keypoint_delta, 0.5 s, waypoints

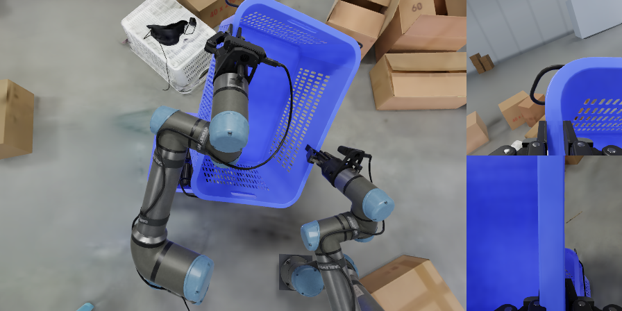R 268 868 268, -33 61 72, 88 47 1, 17. L -1 532 467, 5 21 98, 93 35 -12, 18. Camera 1549, -1 96 27, 100 1 0

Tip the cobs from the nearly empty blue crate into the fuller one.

R613462496528548467500524469 L555553495475524493505544487
